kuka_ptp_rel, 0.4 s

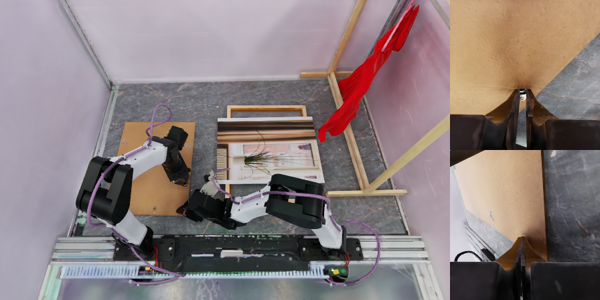R joints 76 119 59 24 17 89, 135 197 15, 45 68 -58, -13 -59 -80, 0. L joints -20 93 51 -41 -2 -49, 242 195 17, 13 -1 -99, 48 -88 7, 8. Camera -163 10 952, 50 3 -87, 0 -100 -3

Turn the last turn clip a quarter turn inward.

L: PTP_REL {A1 0.31, A2 -1.99, A3 -2.00, A4 -1.10, A5 -1.63, A6 -16.00}
L: GRIP(4.2)
